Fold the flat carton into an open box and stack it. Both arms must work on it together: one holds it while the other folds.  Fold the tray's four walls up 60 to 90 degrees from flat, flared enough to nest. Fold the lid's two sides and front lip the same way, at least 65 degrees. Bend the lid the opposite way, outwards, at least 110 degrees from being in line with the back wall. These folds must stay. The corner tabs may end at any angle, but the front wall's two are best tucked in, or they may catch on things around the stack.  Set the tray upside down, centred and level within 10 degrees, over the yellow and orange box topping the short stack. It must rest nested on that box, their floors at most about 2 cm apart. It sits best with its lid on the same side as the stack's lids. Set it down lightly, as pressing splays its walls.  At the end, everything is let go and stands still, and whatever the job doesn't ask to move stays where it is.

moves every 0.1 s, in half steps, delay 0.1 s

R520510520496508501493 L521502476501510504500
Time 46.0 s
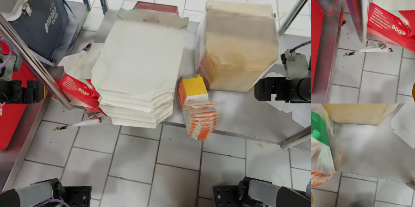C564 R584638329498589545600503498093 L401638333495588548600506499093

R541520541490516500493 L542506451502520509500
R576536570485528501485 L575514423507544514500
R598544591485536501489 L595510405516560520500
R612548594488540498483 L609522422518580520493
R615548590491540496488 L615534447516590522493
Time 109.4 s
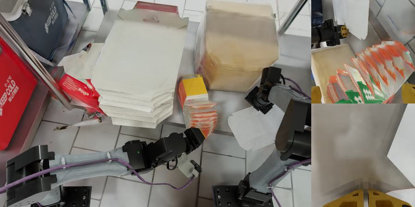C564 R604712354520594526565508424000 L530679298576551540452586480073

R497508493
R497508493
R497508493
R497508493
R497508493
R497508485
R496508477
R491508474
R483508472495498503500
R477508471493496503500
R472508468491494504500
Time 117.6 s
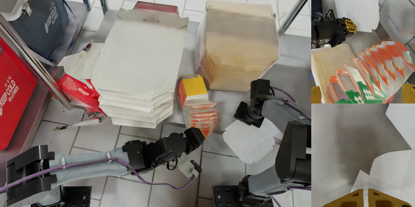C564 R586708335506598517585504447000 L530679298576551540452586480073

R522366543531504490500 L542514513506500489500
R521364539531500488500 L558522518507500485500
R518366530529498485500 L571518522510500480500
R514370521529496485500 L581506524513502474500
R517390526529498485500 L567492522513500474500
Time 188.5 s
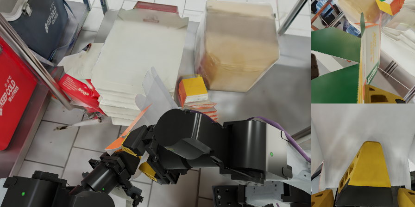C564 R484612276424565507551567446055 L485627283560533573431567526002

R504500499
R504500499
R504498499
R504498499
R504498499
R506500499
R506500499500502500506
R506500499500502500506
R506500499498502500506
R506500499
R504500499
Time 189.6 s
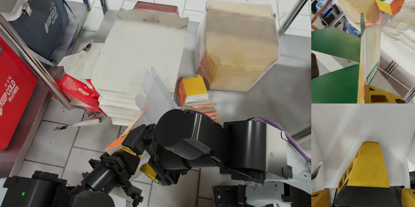C564 R485612275424565507551567446062 L485627283560533573431567526002

R504502499
R502502498
R502504498
hold
hold
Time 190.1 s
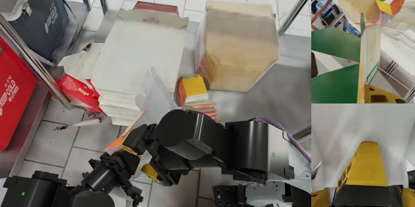C564 R485613275424565507551566445062 L485627283560533573431567526002

hold
hold
R500502500502500500506
R500502498502500500506
R500502498502500500506
hold
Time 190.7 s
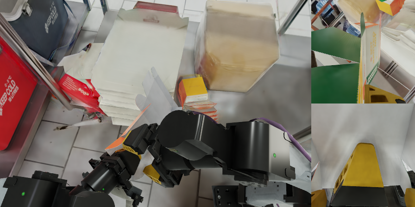C564 R486613275425565507552566445069 L485627283560533573431567526002

hold
hold
hold
hold
hold
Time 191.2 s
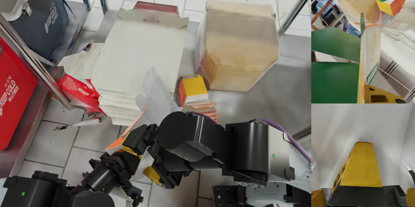C564 R486613275424565507552566445070 L485627283560533573431568526002

hold
hold
hold
hold
hold
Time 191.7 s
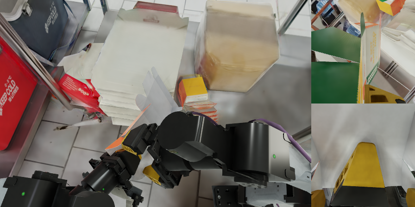C564 R486613275424565508551567445070 L485627283560533573431568526002

hold
R516488499
R533474496
R548462495498498500494
R560452494498500498494
R566484519491500494489 L483516482504510513499
R565522544486502489492 L469530463505520527499
R567560560481500484487 L448544453507528538499
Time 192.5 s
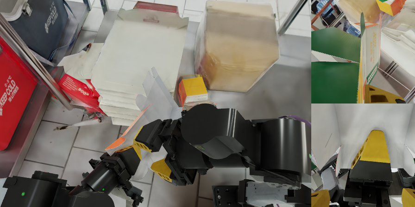C564 R494605280422561512545568443058 L485627281562534571431567528002

R563572551477492483491 L430556451509530549499
R564576539476486487488 L420564462511530555499
R566574529477484493492 L415568467515530558499
R544582513475472495495 L426570463518538565499
R520582502472460496500 L436568453521548569499
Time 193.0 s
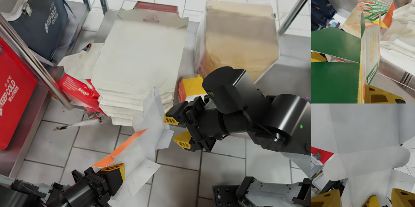C564 R508621295429569509547556432042 L473634271567546558426549547002

R508580500470450496500 L441562449524554572499
R511584504468448496500 L441556447524558572499
R503588484463454493500 L456548455516546562499
R493588454457458489500 L472542458506534554499
R480582435455462489506 L485540460498524549499
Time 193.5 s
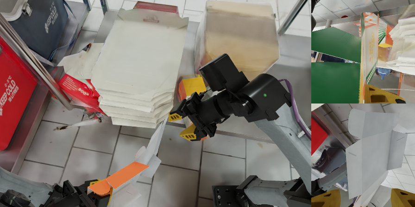C564 R509637300433573485563545437042 L466641260565564541434521572001

R477578432454466487506 L488540457495522544500
R474576438450468486507 L487540455493522544499
R473574444450470486500 L483536454490520541499
R483550454459478490500 L482526470493514533499
R495524462469486494500 L478520485499510524499
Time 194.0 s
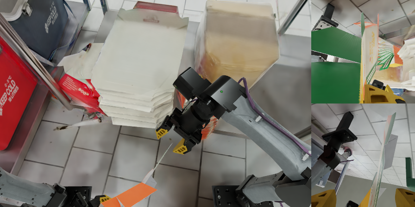C564 R503653293445573460578527443050 L469646251556578529439514578002

R504502470476492497500 L474512499502506519499
R505498473476494497500 L475508505505504515499
R505498473476496497500 L474506507505504513500
R505498473476496497500 L476506507505504513499
R507498477478498496500 L480504508506504511499
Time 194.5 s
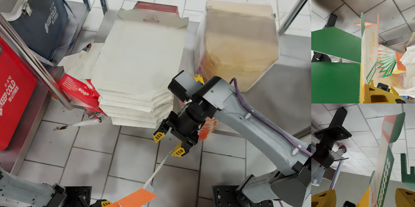C564 R502653291445571456579526444050 L467648250553580528440513579002

R507500483485498495500 L484504507504502509499
R507498487489500496500 L489502504503500507499
R505496493 L493502503
R502496498
hold
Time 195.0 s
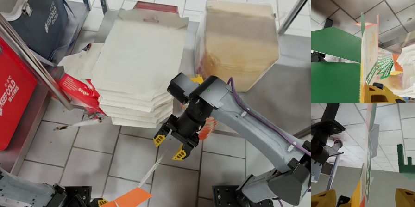C564 R503653289447569450580519443050 L465647251550582529440509580002

R499500504
R499500506
R499498504
R499498504
hold
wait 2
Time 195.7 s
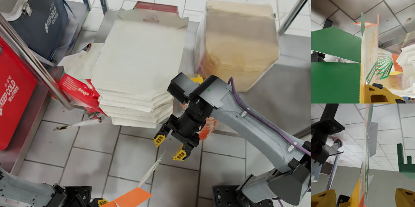C564 R503653289447569450580520443050 L465648251550582529440508580002

hold
R488506500503496496500 L505494505501498494499
R478512496505494493500 L510488510504494491499
R471518492506492489496 L513482515504492489499
R471524490507492485500 L516478522507490485499
R482518500508496489460 L515478519507490485499
R491514506507500493460 L513480517507492487499
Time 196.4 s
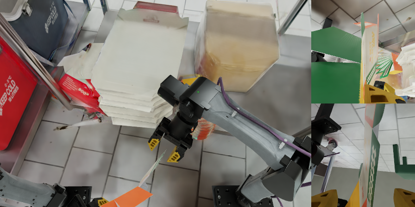C564 R498655286453571447584517448029 L465647251550581530440508579002

R504502513498512500479 L518466522488484477499
R509490516489522506500 L523450529470478465499
R517470518482532507500 L526432534456474453499
R524452515480538508500 L523416527450476443499
R527438518489540512500 L531416527454478442499
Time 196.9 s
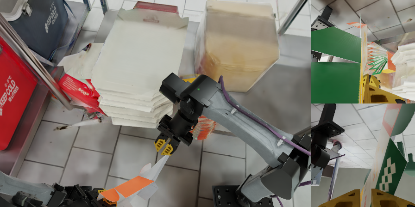C564 R500653291447568449576513437005 L467642257557578526432527568002

R530438524497538516500 L544424527462478445499
R531440537503540515500 L550430535467478449499
R527442546507538514500 L552430537472480447499
R524452554511536515500 L555432542474478448499
R520456561515534517500 L556436544474476448499
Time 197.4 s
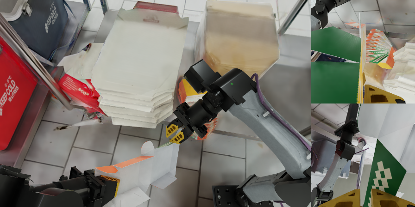C564 R507643298432564465558517420005 L473633265570567525431555548002

R519456569518532520500 L557444550473474450499
R516454575522532521500 L556448556475474450499
R508462553519522518500 L546458536482484460499
R500468529515512515500 L536464515488494469499
R496472509512504511500 L527470499495500476499
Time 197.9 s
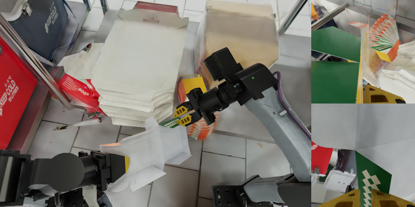C564 R511640309424562481542525413005 L480628273577557530436571530002

R495474503510502510500 L523476498496500481499
R497476504510502510500 L520478502497500483499
R497476504510502510500 L518478502497500483499
R498480502511500508500 L516482501499500485499
R498486502507500505500 L512484502500500488499
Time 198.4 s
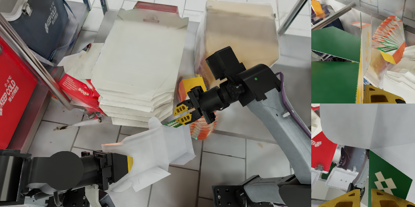C564 R511637309422560484540529413005 L482627273579554528439574529002

R500496502 L506486501500500490499
L502486502499500494499
L498490502
L498494502
L498496500
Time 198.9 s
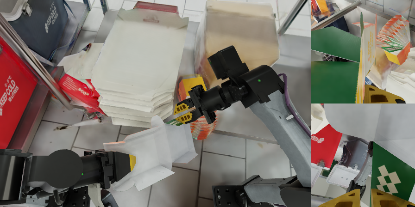C564 R511636309421559485540531414005 L483626273581551528442576529002

L498496500
L498496500
L498496500
L498496500
L498496500
L498496500
L498496500
L498496500
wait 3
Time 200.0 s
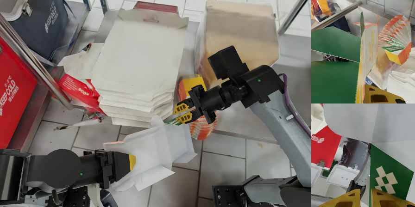C564 R511636310421559485540531414005 L483625273582551528442577529002

hold
hold
R514492503
R527480505
R537470507
R538464504
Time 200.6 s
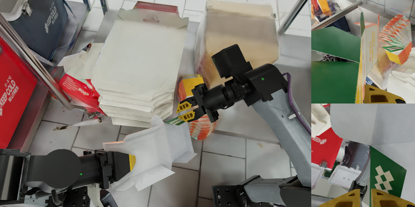C564 R515633311420559488537533413005 L483625273582551528443577529002

R529484487496494499522
R519504475493494496522
R513512468493494496512
R508512469494494499520
R506508469498496500519
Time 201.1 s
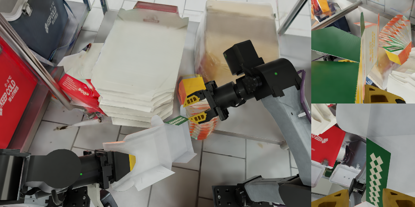C564 R519633310421560487538532413036 L483625273581551528442577529002

R504506472498496500510
R501506474
R500506480
R499506485
R498502489
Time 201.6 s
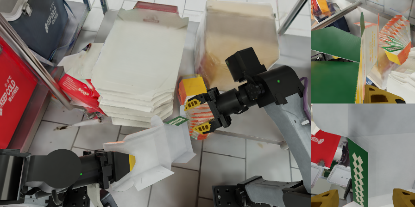C564 R520634306421560486539531413045 L483625273581551528442576529002

R495500493
R495498495
R495498495
R495498495
R497498495
R496498497
hold
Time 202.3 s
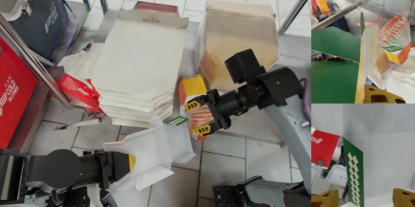C564 R520634305421560485540530413045 L483625273581551528442576529002

hold
hold
hold
R489502506
R478504510
R477504512
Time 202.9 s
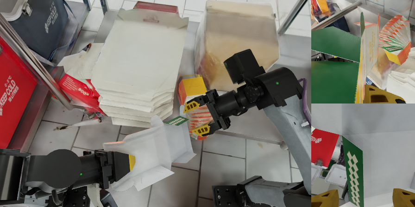C564 R518634305421559484540531414045 L483625273581551528442576529002

R478508516
R482512521
R481516523
R481520523
R483522525
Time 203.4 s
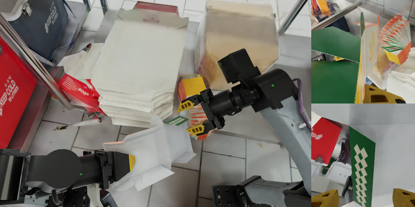C564 R515633305420558485540533414045 L483625273581551528442576529002

R485524525
R489524524497504495488
R491522523499504496488
R494522521499502494483
R494520519499502494490
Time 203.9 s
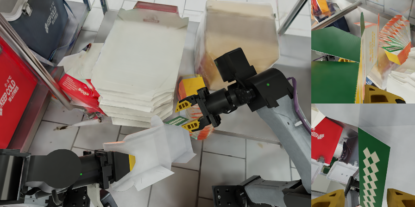C564 R513634307419557485539533414029 L483625273581551528442576529002

R496518518499502494487
R496518518499502494492
R496518518499502494490
R496516518499502494494
R499514516
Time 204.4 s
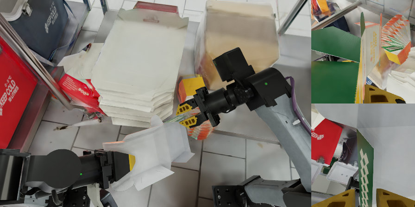C564 R512635308420558484539531414012 L483625273581551528442576529002

R500508510
R501502506
hold
hold
hold
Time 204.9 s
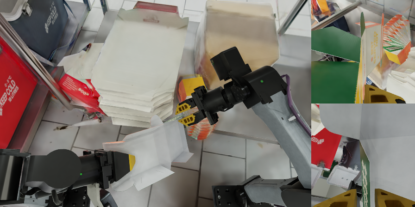C564 R512636309421560485539531413012 L483625273581551528442576529002

hold
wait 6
R500498500500500500495
R500498500500500500495
hold
R500500500
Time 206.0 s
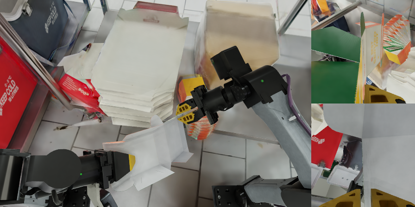C564 R512636309421560486539531414005 L483625273581551528442576529002

hold
hold
hold
hold
R500500500498500500523
R500500500498500500523
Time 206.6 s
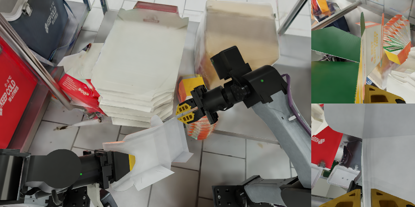C564 R512636309421560486539531414015 L483625273581551528442576529002

R500500498498500500513
hold
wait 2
R518494502501502504505 L498506500504500503499
R536488505502502509505 L496512501505502507499
R550484506504504513508 L493518505506504511499
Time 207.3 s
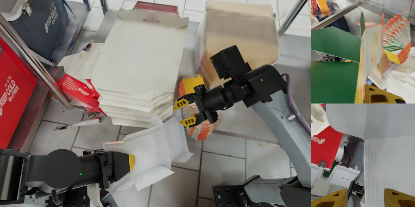C564 R514636311421559487538532413031 L483625273581551528442576529002

R556480497505502515505 L491524506507504514499
R544486486527484518500 L486520518502500511499
R531492478547468518500 L484514531497494504499
R523498476564456519500 L480508541494490499499
R522502480571452520500 L478506538493490496499
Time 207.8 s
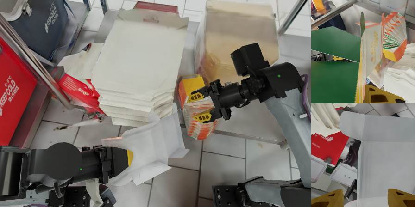C564 R522635314418556493540549423036 L481626278579552531440575526002

R525498485575452523505 L481506535493492495499
R525496487579450524505 L483508533493492495499
R521492486586452521500 L489506526486492489499
R517494485592454518500 L494500521481492484499
R516490483596456519500 L498494518478492477499
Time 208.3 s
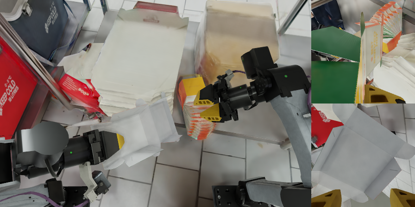C564 R527637314415552495551579465040 L476625285579551535442580516001

R515484489602458520500 L500490518475492475500
R515476495605458525500 L500488518473492472499
R515474497607456527500 L498486518473492470500
R513478498606460519500 L500488518471490470499
R509484498606464511500 L505488517469490469499
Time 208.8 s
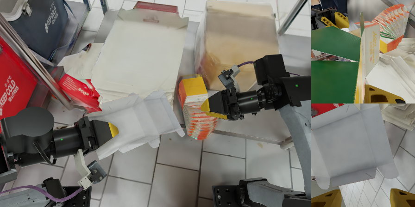C564 R532635313411545503545586524040 L473622289583544535454589498002

R507484495607466507500 L506486520467488469499
R509482498607468505500 L506488520465488469499
R513480498605468507500 L504488521466488467499
R513480496604468509500 L502488521468490467499
R511476496610468502500 L498488522460486464499
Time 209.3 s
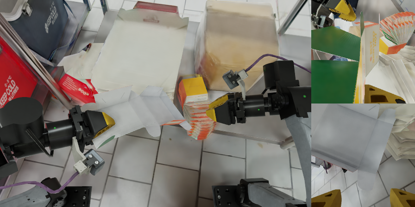C564 R535635312410542512536557574040 L472619293586536537471593476002

R505476493617470497500 L497486526455482460499
R504468491624468494500 L493488527449480457499
R508462489625468496500 L493490527448480455499
R505464497601474496509 L498494522451482458499
R498476500576482495509 L503496515457486461499
